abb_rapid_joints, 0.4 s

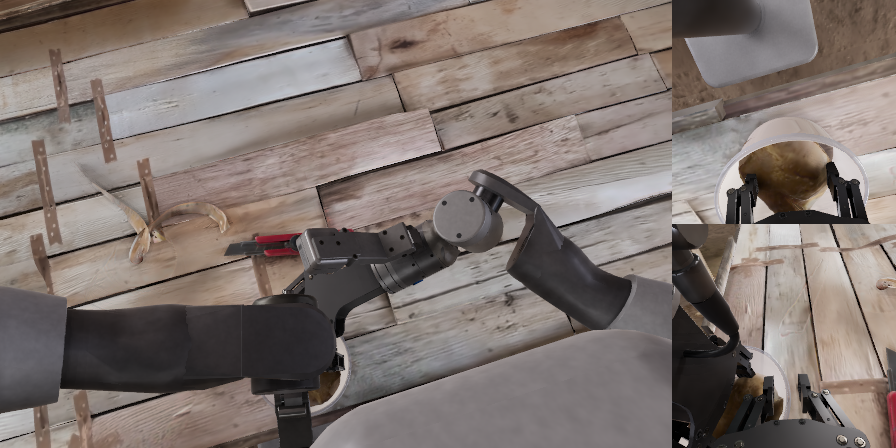R joints 10 26 -42 -103 8 26 55, 257 93 59, -11 88 -46, 99 5 -14, 23. L joints -93 32 124 -131 19 1 -65, 200 88 33, 0 0 -100, 20 98 0, 63. Camera 130 64 814, 29 -8 -95, -27 -96 0
T_ROB_R: MoveAbsJ [9.8,26.2,-41.8,-103.5,7.8,26.1,55.3], vmax, fine, tool0;
T_ROB_R: g_MoveTo 22.8;
T_ROB_L: MoveAbsJ [-93.3,31.6,123.6,-131.1,19.4,1.4,-65.1], vmax, fine, tool0;
T_ROB_L: g_MoveTo 63.2;

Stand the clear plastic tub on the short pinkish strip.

T_ROB_R: MoveAbsJ [9.8,26.2,-41.8,-103.5,7.8,26.1,55.2], vmax, fine, tool0;
T_ROB_R: g_MoveTo 0.0;
T_ROB_L: g_MoveTo 63.0;
